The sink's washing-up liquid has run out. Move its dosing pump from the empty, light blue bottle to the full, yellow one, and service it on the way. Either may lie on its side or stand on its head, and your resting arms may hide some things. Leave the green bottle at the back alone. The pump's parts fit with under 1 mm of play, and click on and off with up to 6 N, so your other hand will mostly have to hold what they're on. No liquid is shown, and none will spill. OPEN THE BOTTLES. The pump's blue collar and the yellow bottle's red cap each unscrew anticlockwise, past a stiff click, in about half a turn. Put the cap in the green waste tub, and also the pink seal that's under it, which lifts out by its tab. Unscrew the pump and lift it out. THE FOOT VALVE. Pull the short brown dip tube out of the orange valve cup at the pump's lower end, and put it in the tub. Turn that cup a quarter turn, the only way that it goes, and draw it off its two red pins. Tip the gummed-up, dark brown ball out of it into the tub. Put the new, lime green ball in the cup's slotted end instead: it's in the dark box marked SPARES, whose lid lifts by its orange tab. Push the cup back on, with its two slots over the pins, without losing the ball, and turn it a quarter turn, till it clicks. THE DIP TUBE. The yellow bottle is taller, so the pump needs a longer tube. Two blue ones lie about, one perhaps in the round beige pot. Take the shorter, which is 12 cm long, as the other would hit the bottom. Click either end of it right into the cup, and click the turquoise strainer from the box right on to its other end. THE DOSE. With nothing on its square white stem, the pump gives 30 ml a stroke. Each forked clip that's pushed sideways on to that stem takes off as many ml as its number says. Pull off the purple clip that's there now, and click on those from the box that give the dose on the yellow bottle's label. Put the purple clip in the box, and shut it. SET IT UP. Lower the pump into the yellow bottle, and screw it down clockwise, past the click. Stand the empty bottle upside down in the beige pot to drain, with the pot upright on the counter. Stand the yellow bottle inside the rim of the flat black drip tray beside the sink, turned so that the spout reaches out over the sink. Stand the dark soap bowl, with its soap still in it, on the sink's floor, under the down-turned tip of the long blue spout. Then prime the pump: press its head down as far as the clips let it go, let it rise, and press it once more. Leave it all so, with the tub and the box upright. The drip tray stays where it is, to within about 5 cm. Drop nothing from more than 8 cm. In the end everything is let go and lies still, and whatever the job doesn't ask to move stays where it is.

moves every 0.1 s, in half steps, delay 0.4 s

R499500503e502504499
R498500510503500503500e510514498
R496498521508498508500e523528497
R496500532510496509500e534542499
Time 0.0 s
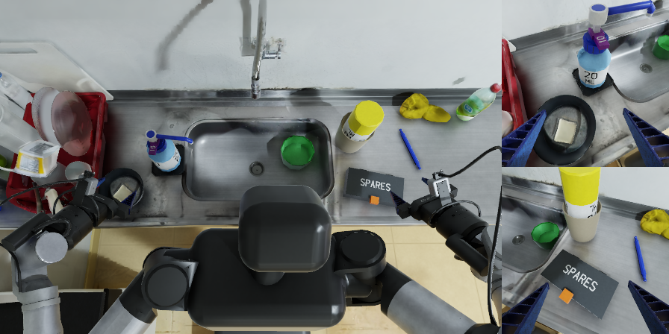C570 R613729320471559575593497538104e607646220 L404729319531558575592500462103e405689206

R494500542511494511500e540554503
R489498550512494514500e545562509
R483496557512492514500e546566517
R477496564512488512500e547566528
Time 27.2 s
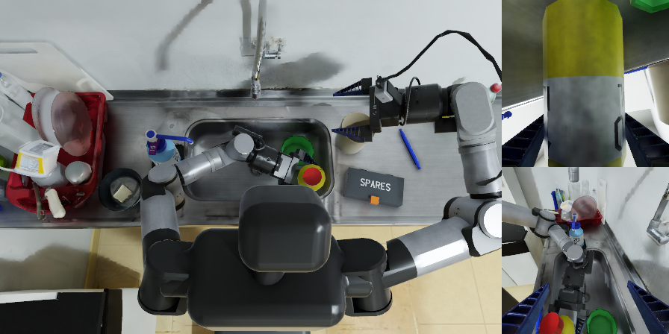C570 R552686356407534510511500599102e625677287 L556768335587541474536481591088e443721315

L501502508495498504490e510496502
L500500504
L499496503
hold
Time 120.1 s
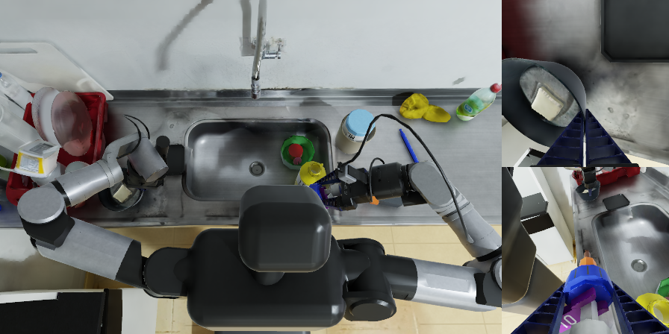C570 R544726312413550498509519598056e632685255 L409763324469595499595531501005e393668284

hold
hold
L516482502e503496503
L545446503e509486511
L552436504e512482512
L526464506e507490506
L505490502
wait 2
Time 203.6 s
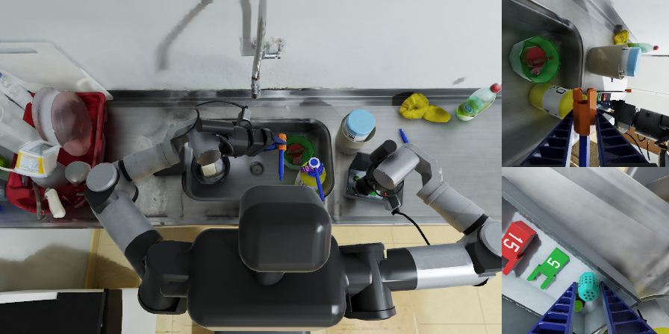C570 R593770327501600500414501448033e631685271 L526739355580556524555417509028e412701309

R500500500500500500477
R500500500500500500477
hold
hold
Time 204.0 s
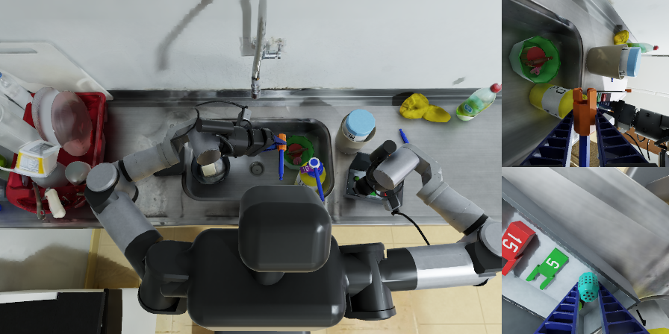C570 R593770327500600500414500448024e631683271 L526739355580556524555417509028e412701309

hold
hold
R501476502e499480498
R501432502e498446494
R500420504e495438493
R500458504e498468496
R502492499
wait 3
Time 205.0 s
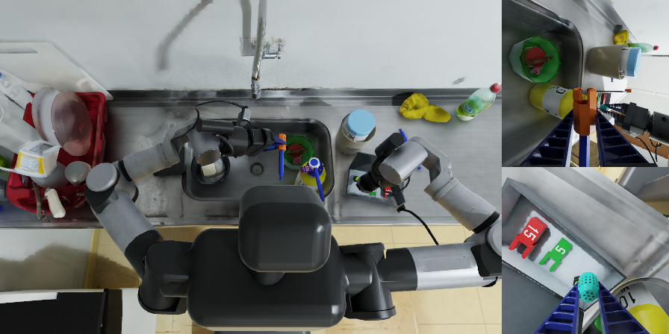C570 R593759328500600500414501448024e631677270 L526739355580556524555417509028e412701309

hold
L501502502496498500490e503498501
L500506504488494503490e508492508
L498510510479488507490e515482515
L496514512469482509490e519474520
L494518516463476511490e525466524
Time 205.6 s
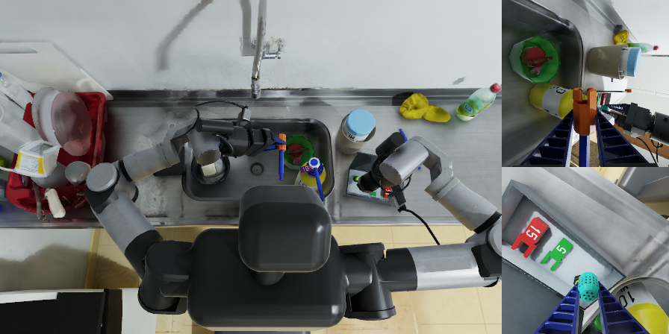C570 R593759327500600500414500448024e631676270 L526739355579556523555417510028e412701310

L491516521460472513490e531460526
L487512525459468515490e532454525
L482508529459462517490e536450524
L477500529461458516490e535448520
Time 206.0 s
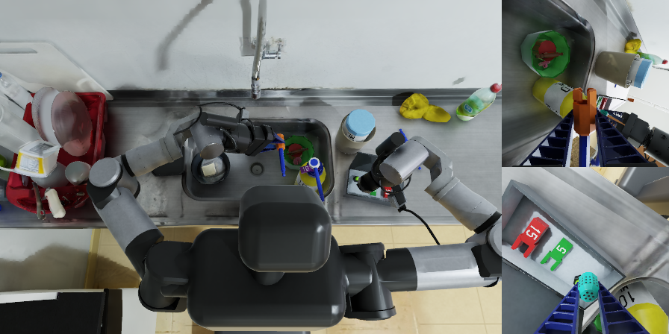C570 R593759327500600500415500448024e631676270 L525743357573566520557426535028e415696313

L476494530464458517490e535448516
L477488529469460515490e534450514
L479482528475462513490e530454509
L480482524480468510490e524462505
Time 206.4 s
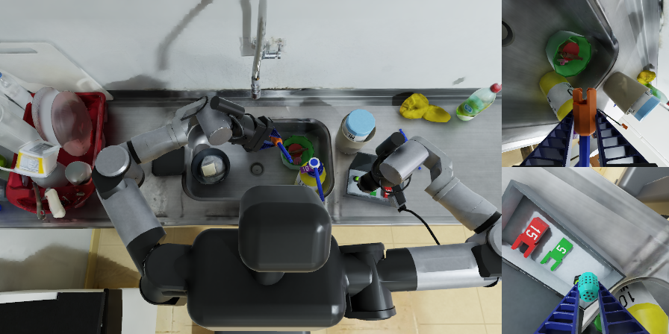C570 R593759327500600500414500448024e631676270 L521745362560579515549449571028e422687318

L486484519486476508490e519470503
L491490510493486505490e512482502
L498494505498494501490e504492500
hold
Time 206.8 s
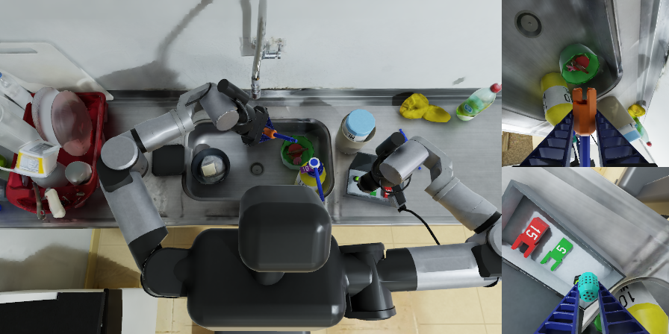C570 R593759327500600500414500448024e631676270 L516742367548587513530469590028e427678320

hold
hold
hold
hold
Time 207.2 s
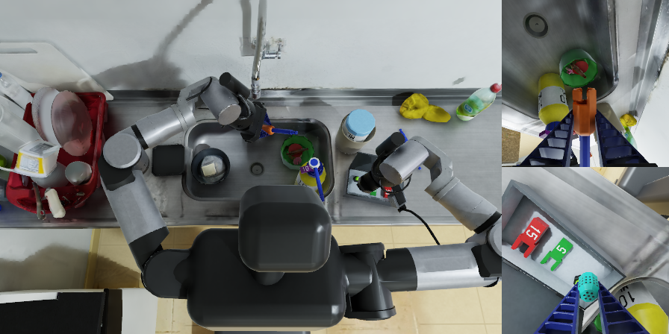C570 R593759327500600500414500448024e631676270 L515741368545588513525473593028e429675320

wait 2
R483486511505500507490e500496500
R445450540515500520490e497486503
R405408568524498531490e494474507
R386376580531498537490e492468508
R395376566530498535490e494472500
R432410539521498524490e497482497
R473462513508498510490e497492499
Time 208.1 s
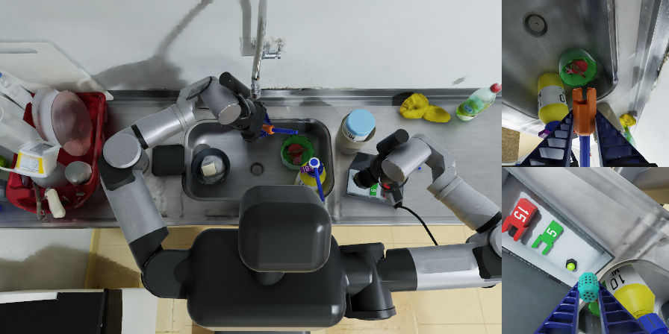C570 R582749335487599509415493448024e630673270 L515741368546588513525473593028e429675320

R496494502
hold
hold
hold
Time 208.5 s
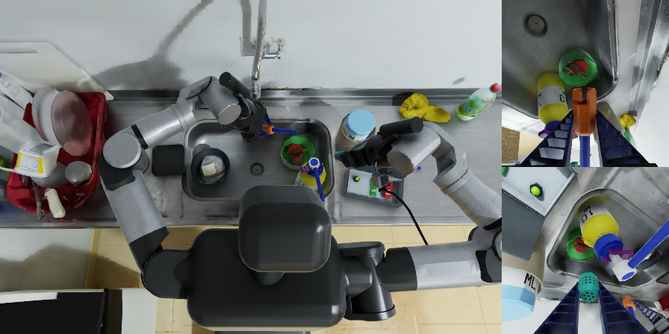C570 R567731344469592523418486445024e629669270 L515741368546588513525473593028e429675320

R462486518510498513490e504522509
R383446551527492545490e508574525
R327402564539486568490e504610540
R360406544533488558490e496590536
R438454513513492527490e496540517
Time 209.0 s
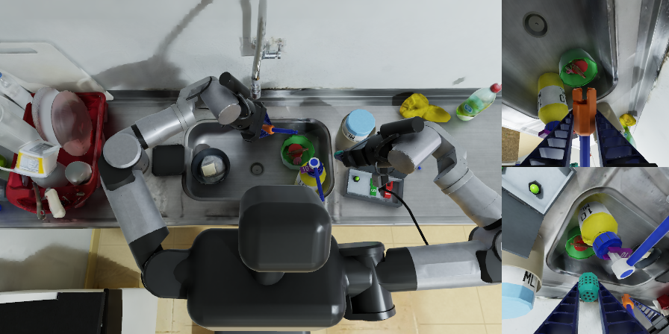C570 R564730345466591525418485444024e629673272 L515741368546588513525473593028e429675320

R487490501502498506490
hold
hold
hold
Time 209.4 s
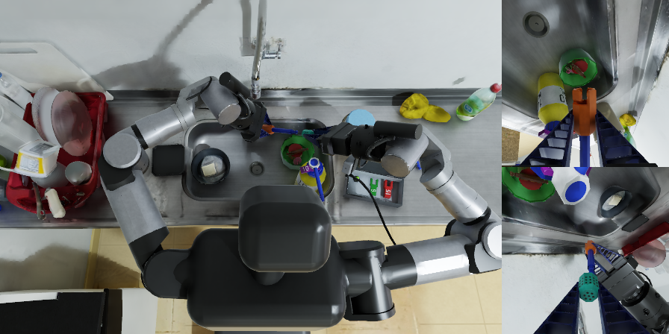C570 R539715354434565538432469434024e630686276 L515741368546588513525473593028e429675320

hold
R493508503
R488514507
R483512507
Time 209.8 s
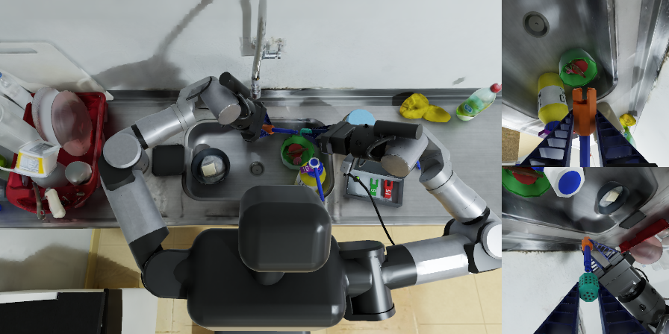C570 R538714354434565538432470434024e630687277 L515741368546588513525473593028e429675320

R485510506
R489508505498498501490
R493506503
R495504504
R493506505
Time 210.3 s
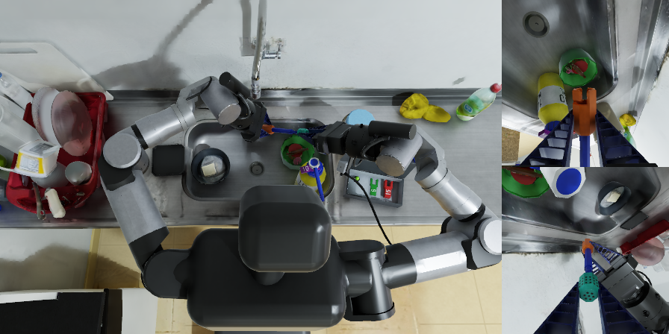C570 R536717356435566538431470434024e629688279 L515741368546588513525473593028e429675320

R491508504
R491508504
R493506503
R493506503
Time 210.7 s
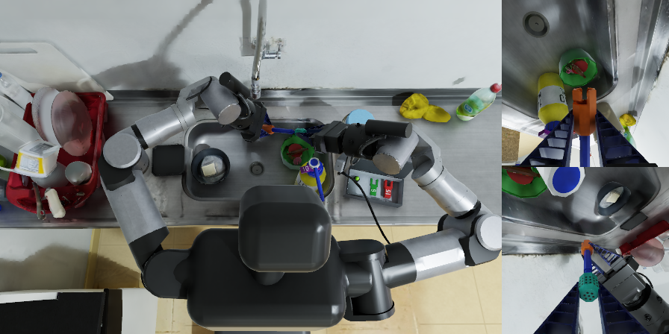C570 R535718356434566537432469434024e628690281 L515741368546588513525473593028e429675320

R493506503
R494504502
R494504502
R494506502
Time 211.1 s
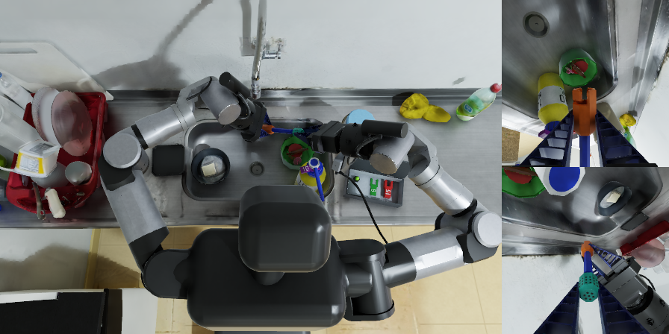C570 R533720357434566537432469434024e627691282 L515741368546588513525473593028e429675320

R494506502
R496504502 L504500498
R496504502
R496504502
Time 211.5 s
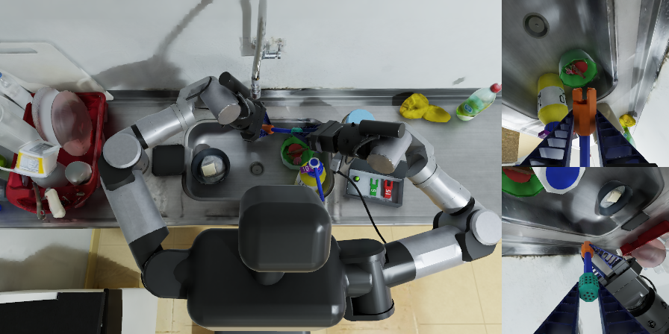C570 R532721358434566537432469433024e627692283 L515741369545588514525473593028e429675320

R496504502
R496504502
R496504500
R496506500
